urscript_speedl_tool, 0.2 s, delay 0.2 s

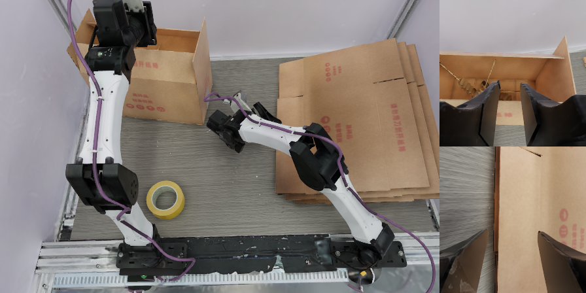R 125 889 553, 57 42 71, 63 -78 -5, 63. L -218 564 663, 13 29 95, 99 -3 -13, 25. Camera 963, -4 88 47, 100 5 0

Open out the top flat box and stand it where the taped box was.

speedl(in_tool([0.000, 0.000, 0.000, 0.00, 0.00, 0.00]), a=5) # right
rq_move(64) # right
speedl(in_tool([-0.025, 0.132, -0.014, -0.20, -0.01, -0.11]), a=5) # left
rq_move(166) # left
